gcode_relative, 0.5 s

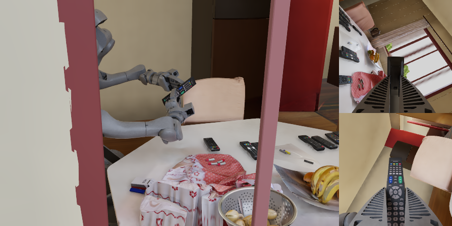R 398 48 265, -3 97 23, 35 22 -91, 49. L 424 125 295, 66 -75 7, -35 -21 91, 22. Camera 549 -1768 834, -10 93 -34, 99 10 0

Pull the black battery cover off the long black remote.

T1 G91 G1 X0.1 Y-0.7 Z0.0 A0.0 B0.0 C0.0 S8.2
T2 G91 G1 X-4.4 Y4.2 Z-0.3 A0.0 B-0.2 C0.2 S17.2
